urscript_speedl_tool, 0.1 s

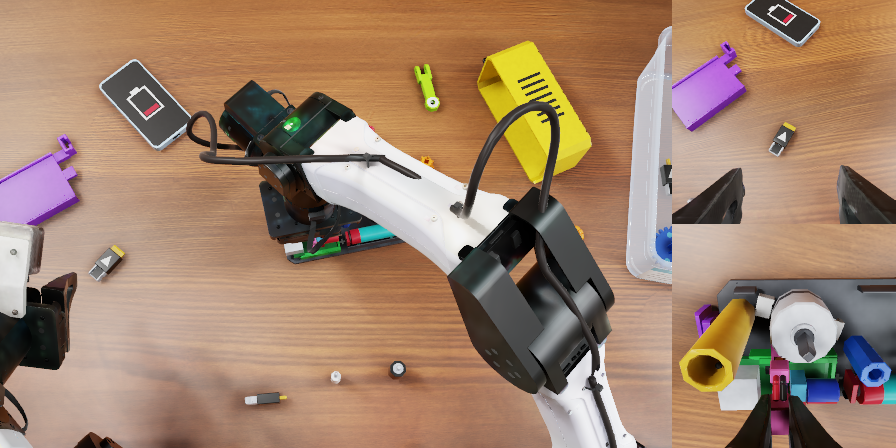R -18 853 277, -2 100 1, 98 2 20, 8. L -275 721 177, 9 70 70, 99 -1 -12, 44. Camera 906, 1 95 31, 100 -1 0

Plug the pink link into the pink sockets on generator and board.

speedl(in_tool([-0.004, 0.007, 0.015, -0.03, -0.02, 0.00]), a=5) # right
rq_move(255) # right
speedl(in_tool([0.000, 0.000, 0.000, 0.00, 0.00, 0.00]), a=5) # left
rq_move(138) # left
